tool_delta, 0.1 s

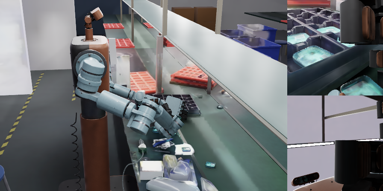R 81 650 1692, -1 -98 21, 58 -18 -80, 58, tips -73 -68 112, -85 -134 118, -64 -151 116, -14 -82 62, 5 -92 54. L 216 834 1912, 8 57 82, 99 -10 -3, 39, tips -69 76 105, -80 134 114, -51 130 109, -12 83 61, 8 92 54. Camera 853, 0 34 94, 100 0 0

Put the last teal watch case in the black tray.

R500500500500500500503t500500500i500501500m500501500r500500500l500500500 L506501492500500500499i500500500r500500500l500500500
